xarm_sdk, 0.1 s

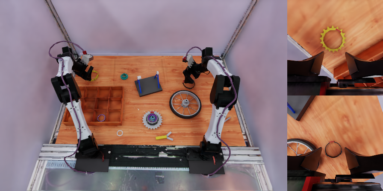R 488 -263 66, 33 55 -77, 86 -51 1, 85. L 506 440 46, 38 -30 -87, -59 -80 2, 81. Camera -181 8 936, 51 3 -86, 2 -100 -2
right.set_servo_cartesian([487.9, -263.0, 65.8, 179.5, -39.6, 59.8])
right.set_gripper_position(815)
left.set_servo_cartesian([506.1, 439.8, 45.6, 178.9, -29.0, -35.9])
left.set_gripper_position(777)

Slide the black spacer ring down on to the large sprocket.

right.set_servo_cartesian([478.7, -276.9, 69.5, 182.0, -38.9, 66.7])
right.set_gripper_position(827)
left.set_servo_cartesian([506.1, 439.8, 45.5, 178.8, -29.0, -35.8])
